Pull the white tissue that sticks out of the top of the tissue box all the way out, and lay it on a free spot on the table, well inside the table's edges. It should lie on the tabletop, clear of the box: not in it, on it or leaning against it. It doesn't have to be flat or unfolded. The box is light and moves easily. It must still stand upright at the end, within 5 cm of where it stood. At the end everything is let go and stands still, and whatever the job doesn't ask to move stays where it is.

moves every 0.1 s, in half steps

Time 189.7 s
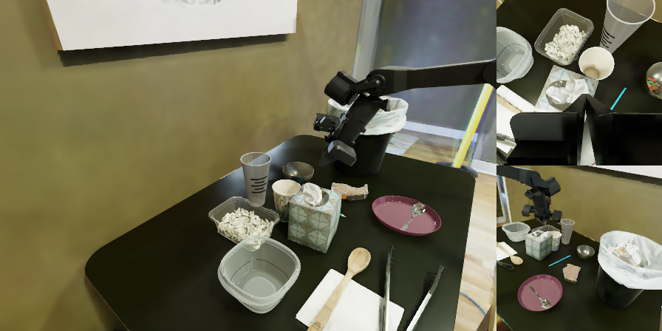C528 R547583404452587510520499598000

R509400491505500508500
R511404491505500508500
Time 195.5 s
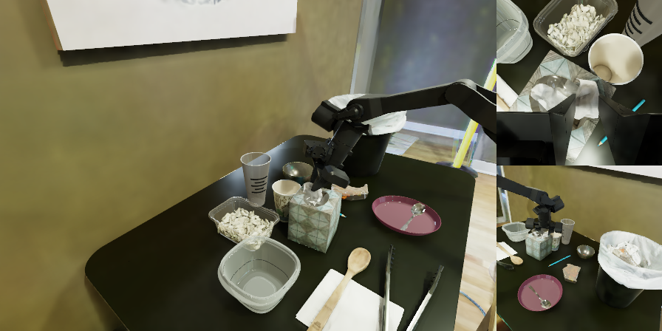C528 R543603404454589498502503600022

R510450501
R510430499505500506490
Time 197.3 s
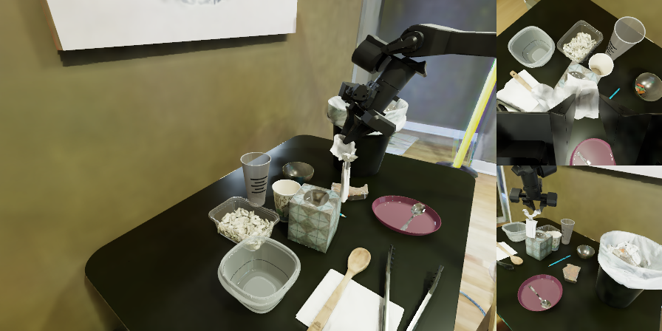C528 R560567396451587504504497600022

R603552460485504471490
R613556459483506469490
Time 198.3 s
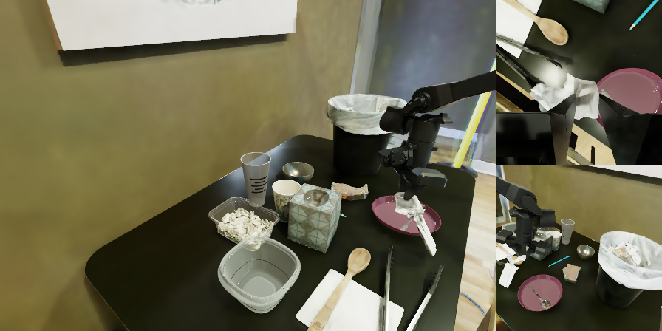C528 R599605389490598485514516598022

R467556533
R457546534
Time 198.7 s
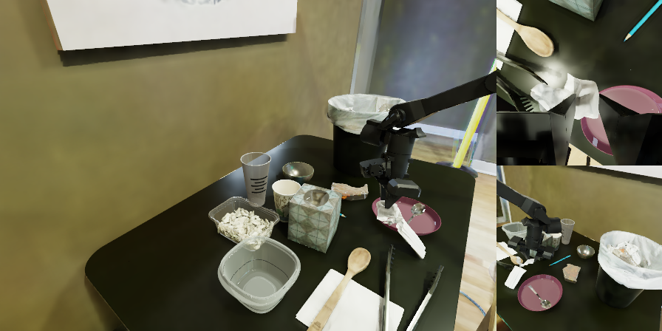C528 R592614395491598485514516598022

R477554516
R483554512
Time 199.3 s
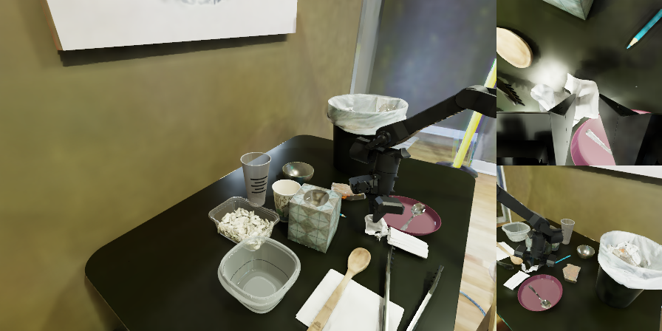C528 R588628398491599485514516598022

hold
hold
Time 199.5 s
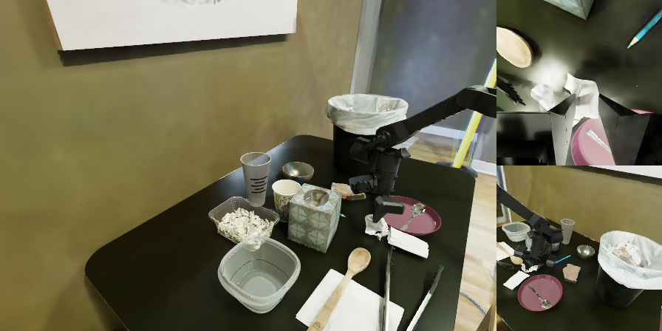C528 R588628397491598485514516598022

hold
hold
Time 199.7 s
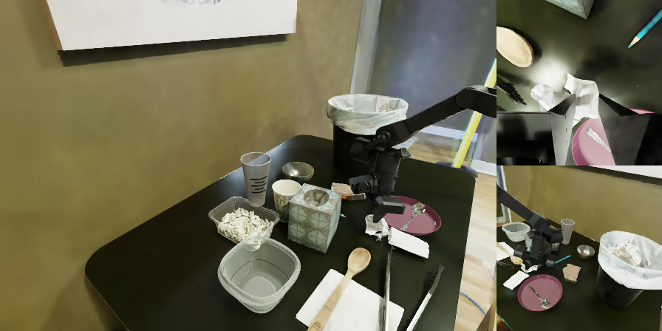C528 R588628397491598485514516598022

R498500502500498502523
R500502500498498502523
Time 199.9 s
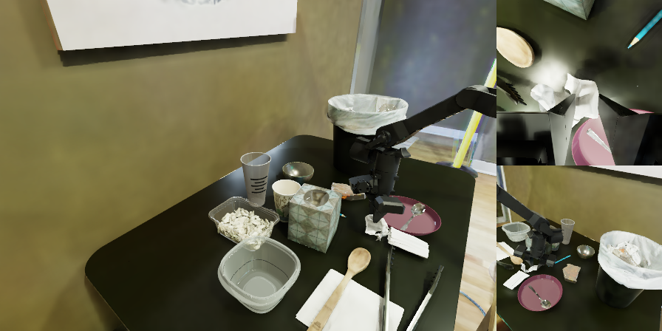C528 R588628397491598485514516598033

R500490502498500500522
R500478502
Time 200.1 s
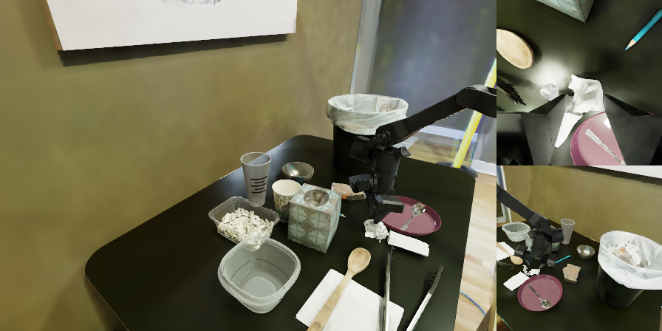C528 R588627398490598485514517598045

R502454504500500500506
R504438504500498500506
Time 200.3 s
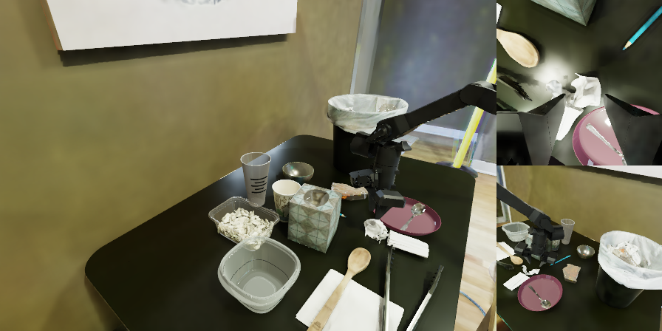C528 R588622398490598485514517598049

R505418508500498500513
R503406506500498500508
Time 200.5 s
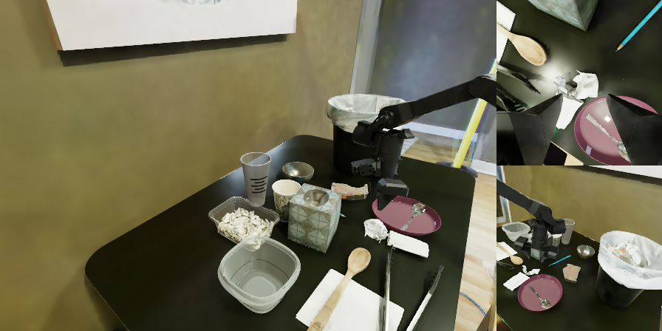C528 R588613399491598484514517598058

R503410506500500502509
R505422506
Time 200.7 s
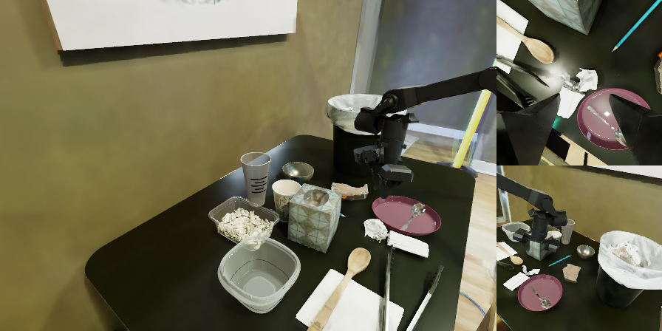C528 R589604399490598484514517597062

R502448504
R502466502
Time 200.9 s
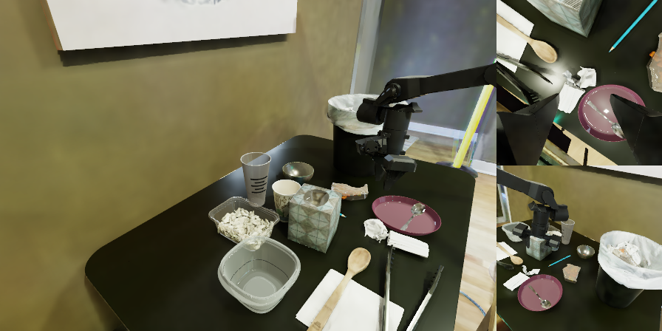C528 R589600400490598484515517597063

R500486500
R500496500
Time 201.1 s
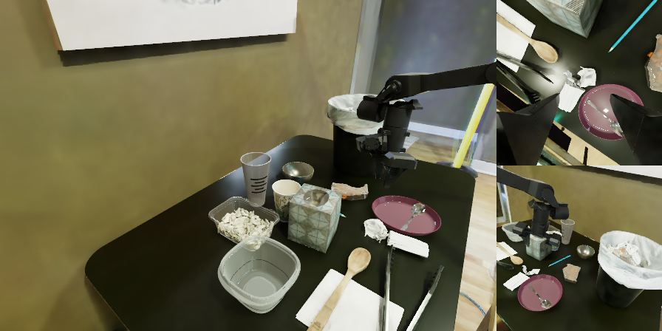C528 R589598400490598484514517597063

hold
hold
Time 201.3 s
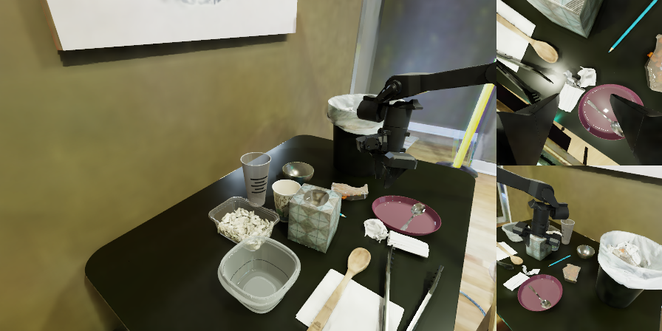C528 R589598400490598484514517597063

hold
hold
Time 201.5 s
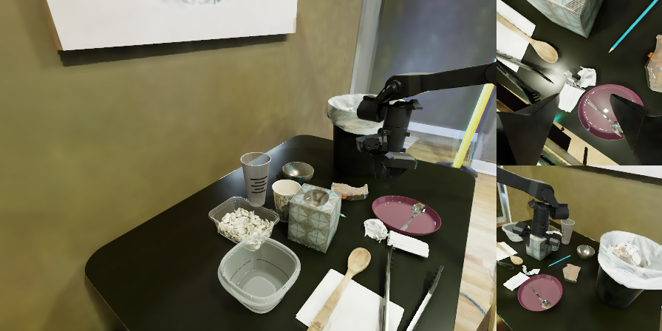C528 R589598400490598484514517597063

hold
hold
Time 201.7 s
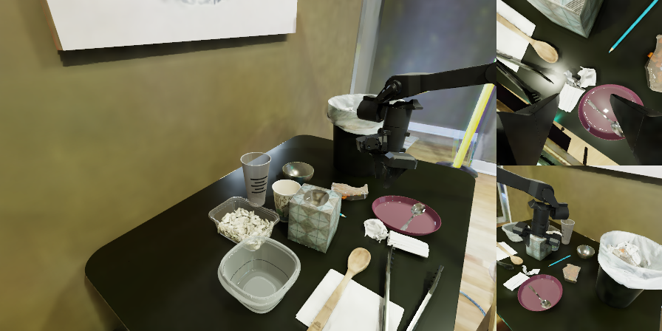C528 R589598400490598484514517597063

hold
hold
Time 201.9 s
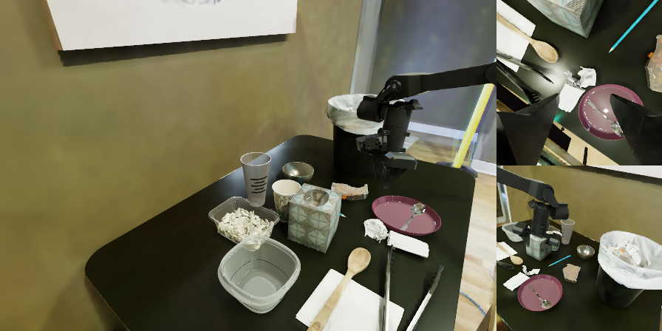C528 R589598400490598484514517597063

hold
hold
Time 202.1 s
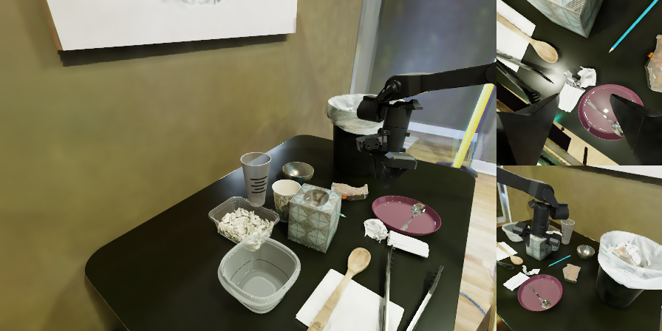C528 R589598400490598484514517597063

hold
hold
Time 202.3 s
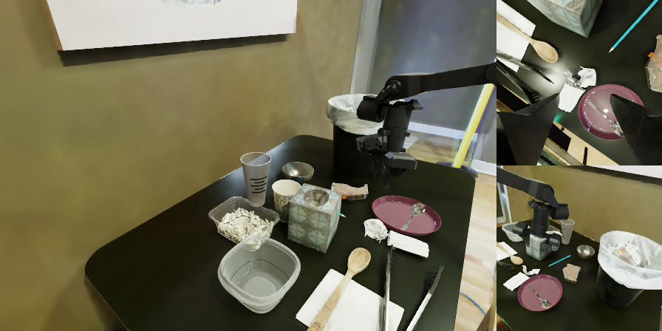C528 R589598400490598484514517597063

done
